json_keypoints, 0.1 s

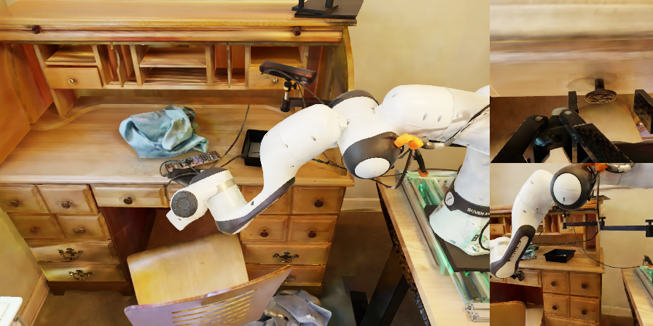R 736 -175 -77, 2 -70 -71, -100 -3 0, 54. Camera 557 660 788, 3 -77 -63, -100 -4 0
{"arm": {"points": [734.2, -90.8, 7.9, 773.5, -174.4, -77.2, 699.3, -176.4, -77.1]}}

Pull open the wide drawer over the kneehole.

{"arm": {"points": [735.2, -94.6, 2.2, 774.6, -178.3, -83.0, 699.8, -180.2, -82.9]}}
